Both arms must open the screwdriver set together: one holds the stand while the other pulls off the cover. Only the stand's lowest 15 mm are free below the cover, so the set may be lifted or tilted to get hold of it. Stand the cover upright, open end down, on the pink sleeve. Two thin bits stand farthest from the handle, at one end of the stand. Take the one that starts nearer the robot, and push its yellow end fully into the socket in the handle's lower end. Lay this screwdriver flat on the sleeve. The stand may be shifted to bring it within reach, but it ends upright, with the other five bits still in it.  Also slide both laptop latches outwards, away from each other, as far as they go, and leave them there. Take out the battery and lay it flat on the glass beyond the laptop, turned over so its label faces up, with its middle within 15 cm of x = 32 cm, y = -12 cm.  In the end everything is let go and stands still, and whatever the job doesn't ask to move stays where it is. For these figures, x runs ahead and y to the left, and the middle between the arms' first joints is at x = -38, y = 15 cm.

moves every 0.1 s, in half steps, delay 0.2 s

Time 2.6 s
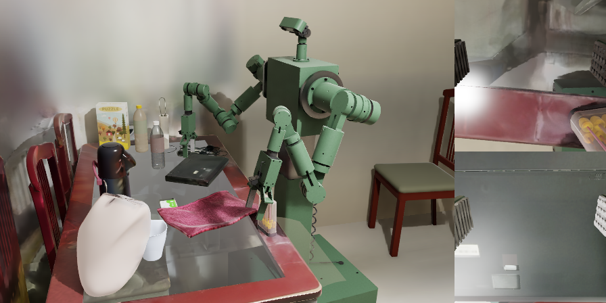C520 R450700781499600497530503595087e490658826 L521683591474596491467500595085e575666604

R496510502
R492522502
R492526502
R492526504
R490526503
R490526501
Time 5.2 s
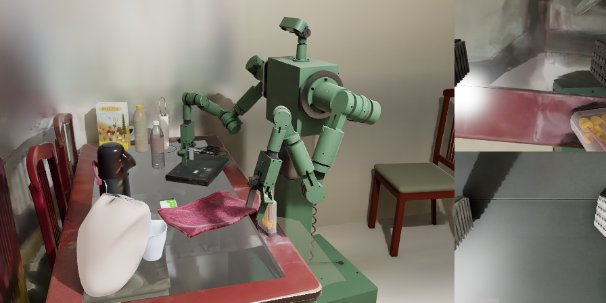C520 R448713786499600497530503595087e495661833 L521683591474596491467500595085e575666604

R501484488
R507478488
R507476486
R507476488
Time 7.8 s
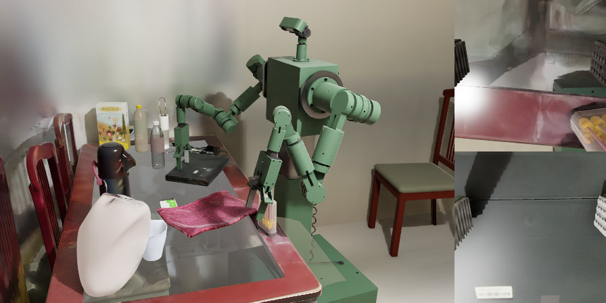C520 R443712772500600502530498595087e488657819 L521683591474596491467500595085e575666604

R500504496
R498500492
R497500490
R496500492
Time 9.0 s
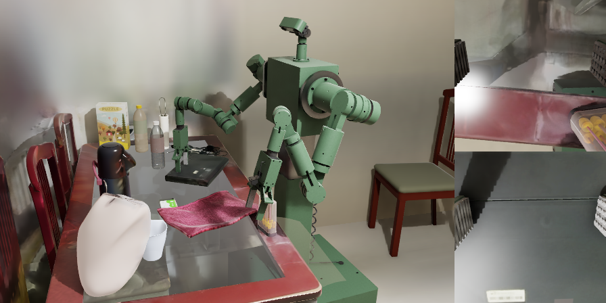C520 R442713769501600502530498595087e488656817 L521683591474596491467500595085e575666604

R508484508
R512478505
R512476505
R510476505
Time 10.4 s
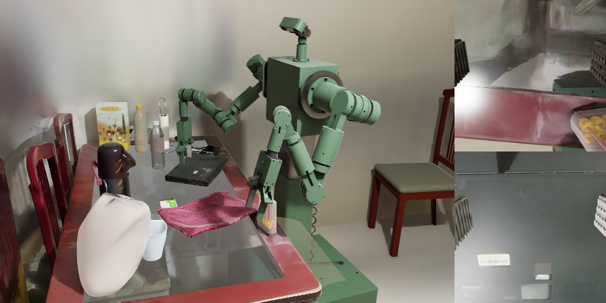C520 R446704771498600503530498595083e488656818 L521683591474596491467500595085e575666604

R496502508510500531460
R494502508508498532470
R495502510510498531485
R495502510510498531500
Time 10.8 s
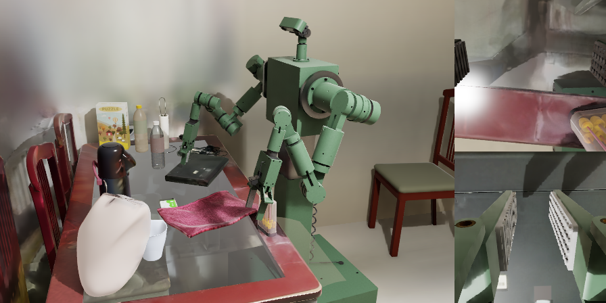C520 R444704773474596510531499595019e493660821 L521683591474596491467500595085e575666604

R496504508510498531500
R495504510510500531500
R493502510510500533500
R496502508510498533500
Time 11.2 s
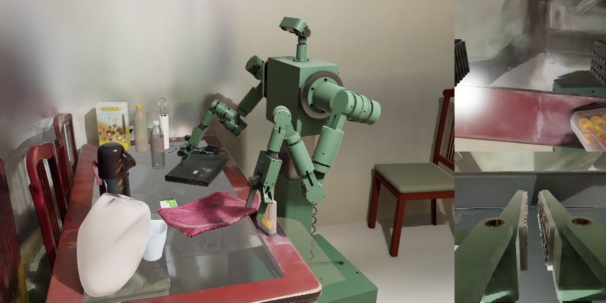C520 R442704775451586517531499595008e498663825 L521683591474596491467500595085e575666604

R496502508510498531500
R497502510510498531500
R495500510510498533500
R495502510510498531500
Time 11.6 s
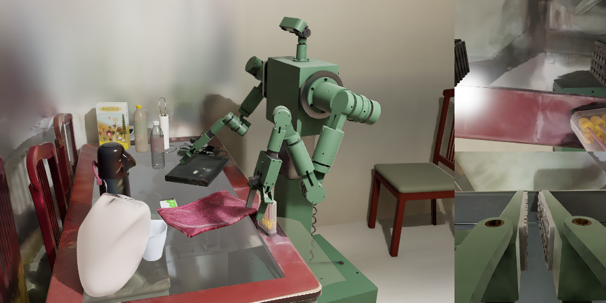C520 R441704777431569522530500595008e502666828 L521683591474596491467500595085e575666604

R494502508510500531500
R498510506505500518500
R502520500
R500516502
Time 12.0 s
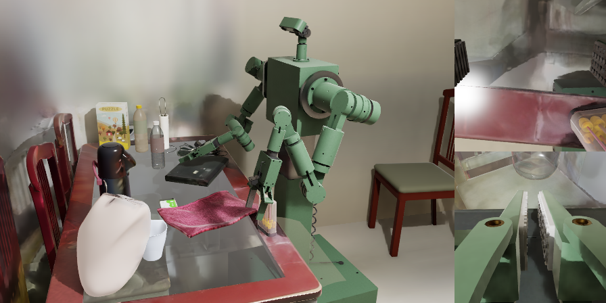C520 R439704778418551526530500595008e505667829 L521683591474596491467500595085e575666604

R500510502
R500508500
R500508500
R498504502
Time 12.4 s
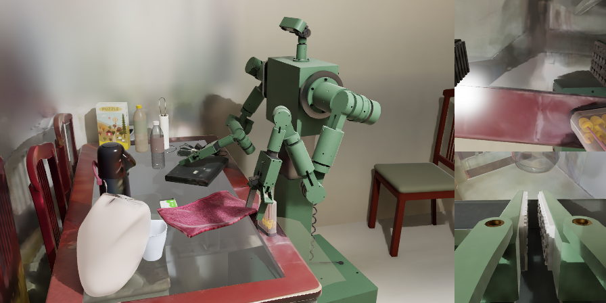C520 R439707778417550526530500595008e506667830 L521683591474596491467500595085e575666604

R496504502
R494504502
R494502504
R500500500
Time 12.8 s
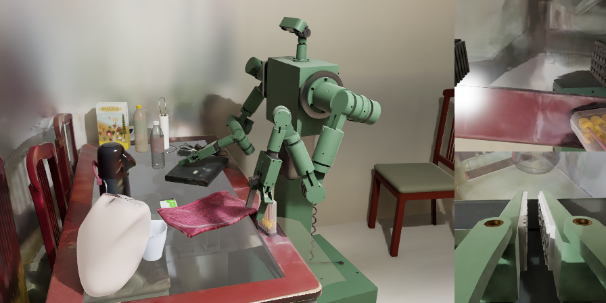C520 R439707779417549526530501595008e506667830 L521683591474596491467500595085e575666604

R500500500
R506506494
R508502498
hold
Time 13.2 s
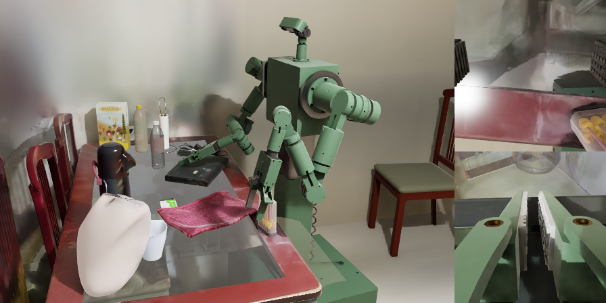C520 R439707779417550526530500595008e506667830 L521683591474596491467500595085e575666604

hold
R502494500
R502486500
R496490502488508495540
R492496504475516489540
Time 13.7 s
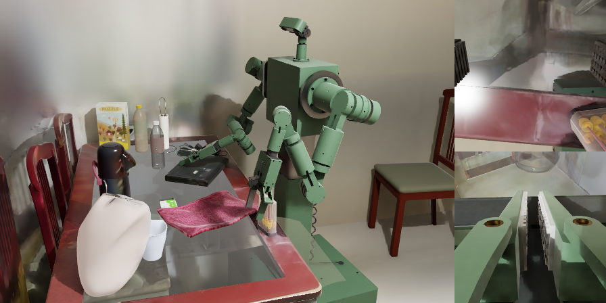C520 R439706778417550526530500595008e506667830 L521683591474596491467500595085e575666604

R494496504471518486529
R496498502473518487510
R496498502473518487500
R496496502473520487500
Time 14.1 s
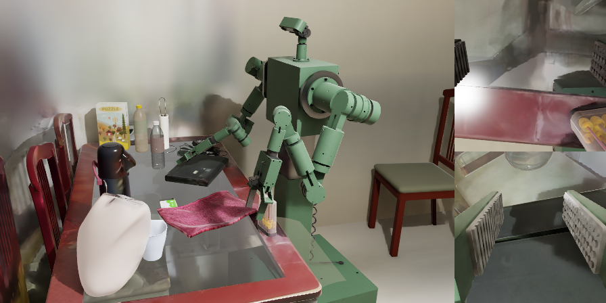C520 R438705779425561525541514590047e506667830 L521683591474596491467500595085e575666604

R496498502473520487500
R496498500473518489500
R496498500473518487500
R496498502473518487500
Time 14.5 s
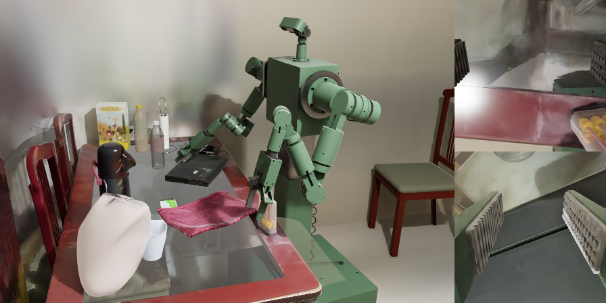C520 R437705780435573521556527579047e506668829 L521683591474596491467500595085e575666604

R496498502473520489500
R498498502473520487500
R498498500471518486500
R496498500473518489500
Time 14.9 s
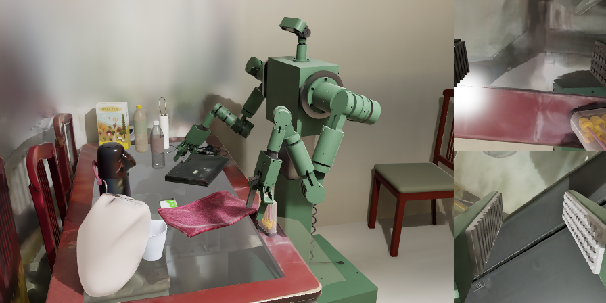C520 R437705780446583513570536562047e507668829 L521683591474596491467500595085e575666604

R498498502473518487500
R498498502473518487500
R496498502473520487500
R496498500473520487500
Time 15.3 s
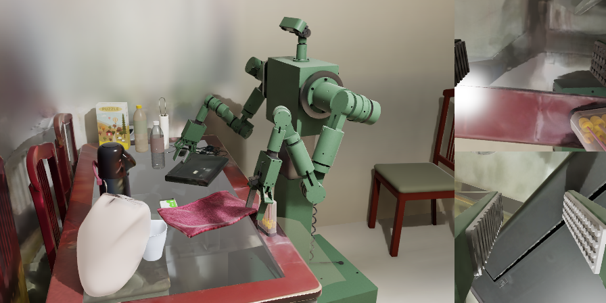C520 R436704780456590501581540544047e508669830 L521683591474596491467500595085e575666604

R496498500473518487500
R498498502473518487500
R498498502473520489500
R496498500473520489500
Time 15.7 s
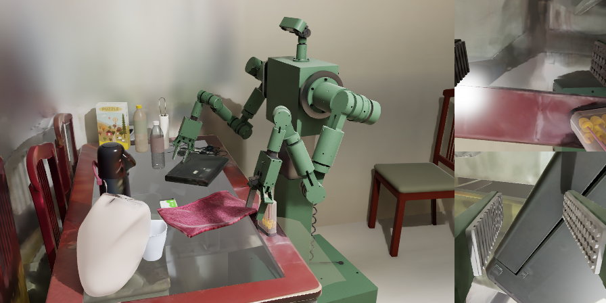C520 R436704780465593487590537523047e509670829 L521683591474596491467500595085e575666604

R498498500473518487500
R498498502473518487500
R496498502473518487500
R498498500473518487500
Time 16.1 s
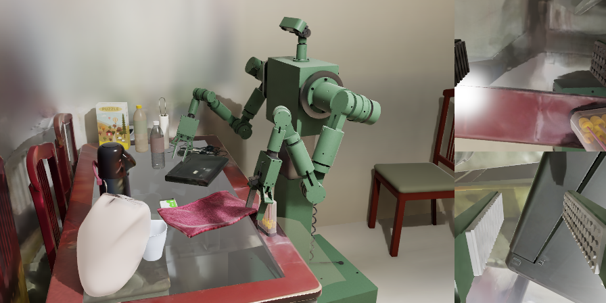C520 R435703780471591472595531502047e512671829 L521683591474596491467500595085e575666604

R498498500473520487500
R496498502473520487500
R498498500473518487500
R498498500473518487500
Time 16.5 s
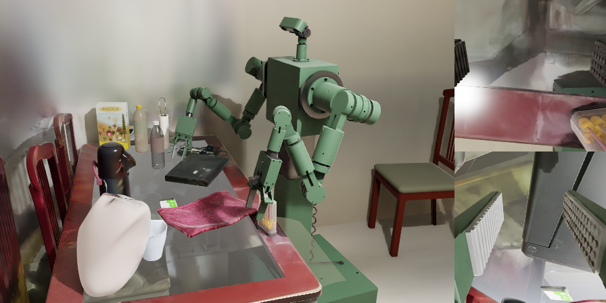C520 R434703780475587457596519482047e514673828 L521683591474596491467500595085e575666604

R498500502484510493500
hold
hold
hold
